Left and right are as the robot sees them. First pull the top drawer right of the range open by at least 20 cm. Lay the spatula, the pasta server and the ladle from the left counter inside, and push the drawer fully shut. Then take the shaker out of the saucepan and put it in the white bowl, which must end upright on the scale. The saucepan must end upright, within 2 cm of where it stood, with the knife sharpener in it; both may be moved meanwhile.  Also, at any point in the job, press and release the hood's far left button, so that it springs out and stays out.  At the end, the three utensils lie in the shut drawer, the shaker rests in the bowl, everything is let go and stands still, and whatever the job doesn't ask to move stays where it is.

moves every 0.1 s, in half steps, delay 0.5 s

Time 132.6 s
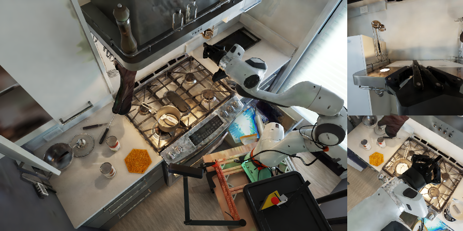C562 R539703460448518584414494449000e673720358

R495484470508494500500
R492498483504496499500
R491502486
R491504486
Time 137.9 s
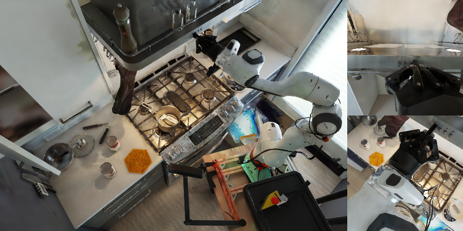C562 R525688459437500577423499437000e668718369

R488498503
R501498487
R511498475
R520498464
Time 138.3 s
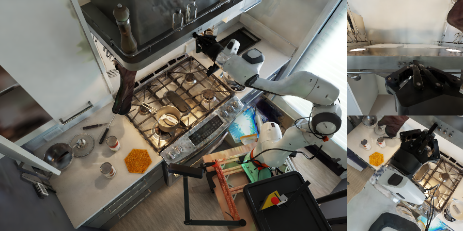C562 R525688459436500577423499436000e668718369

R536502453500504498540
R546508450499504496540
R553514453499506496540
R546518467499506494540
R543520472497506495540
R535522475496508493540
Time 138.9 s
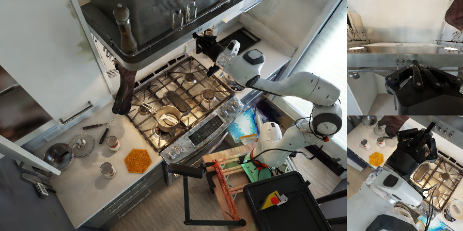C562 R525686456435498576424499435004e670718369

R532520478496508493540
R530520479498508492540
R528518481499506494532
R529520483499506494523
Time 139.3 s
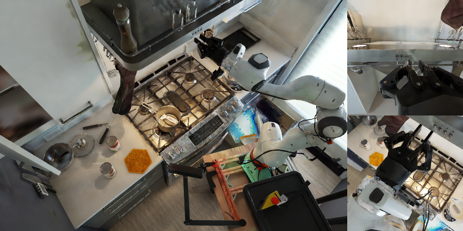C562 R530685450434497575425499434039e675721367

R529518485499508494514
R527518485499508494505
R522518491498508492500
R519518494496508493500
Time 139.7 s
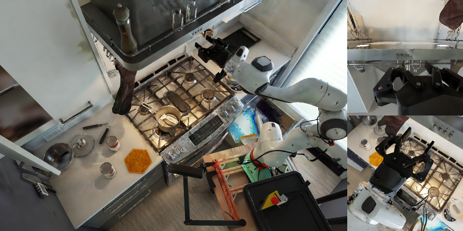C562 R532685446434498575425499434074e678723366

R516518498496506493500
R514518499499506494500
R512518499499506494500
R512518499499506494500
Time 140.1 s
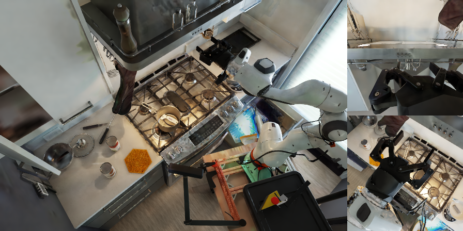C562 R534685444434497575425499434089e680724365

R510514500499506494500
R508508500499504496500
R506504501
hold
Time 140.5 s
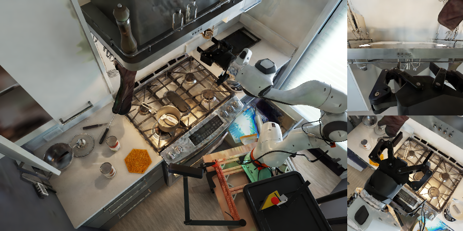C562 R535686444435498576424499435089e681724364

hold
hold
hold
hold
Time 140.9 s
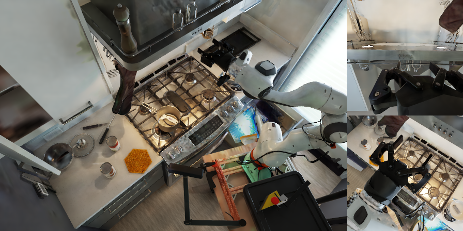C562 R536687444436500577423500436089e681725363

hold
hold
hold
hold
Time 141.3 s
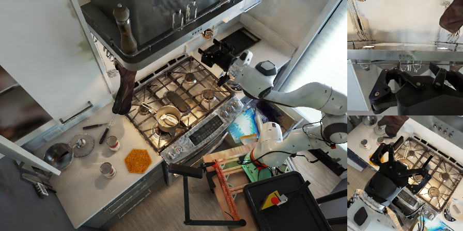C562 R536688444437500577423500437089e682725363

hold
hold
hold
hold
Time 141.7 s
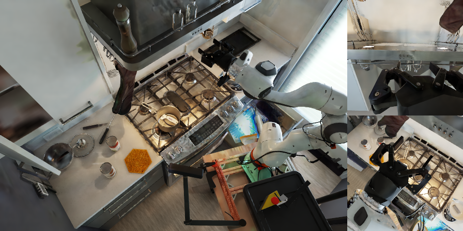C562 R536688444437500577423500437089e682725363

hold
hold
hold
hold
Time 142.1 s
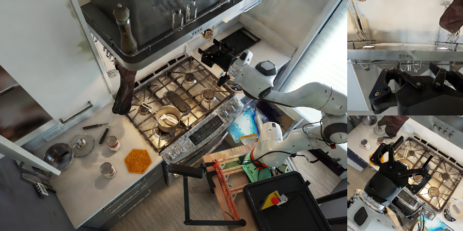C562 R536688444437500577423500437089e682725363

hold
hold
hold
hold
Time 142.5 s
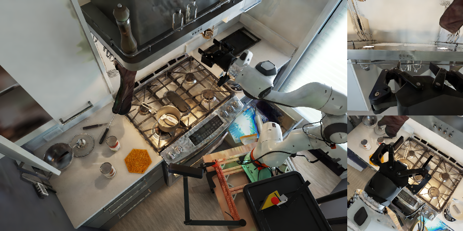C562 R536688444437500577423500437089e682725363

done
